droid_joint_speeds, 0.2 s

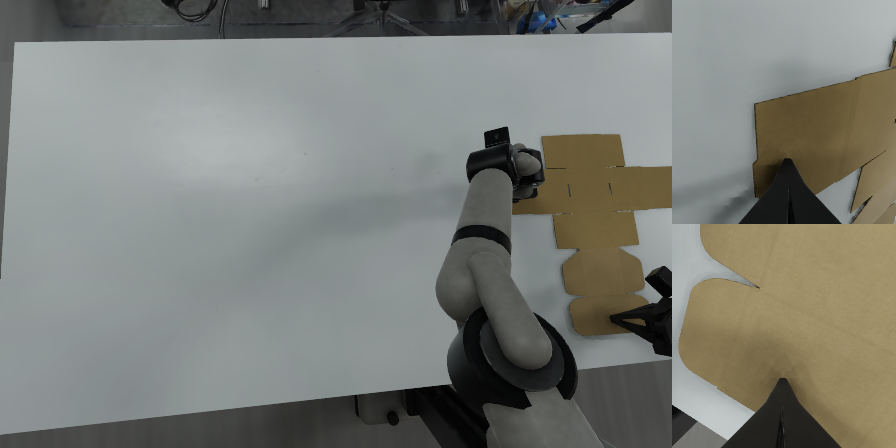R joints -49 92 -88 -127 78 35 -1, 190 -230 23, 0 35 -93, 33 -88 -33, 0. L joints -56 11 -73 -51 124 46 11, 469 -36 12, 1 -59 -81, 0 -81 59, 0. Camera 347 381 624, 12 -8 -99, -7 -100 7

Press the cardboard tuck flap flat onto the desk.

[0.05, -0.05, 0.00, 0.05, -0.02, -0.05, 0.02, 1.00, 0.00, 0.00, 0.00, 0.00, 0.00, 0.00, 0.00, 1.00]
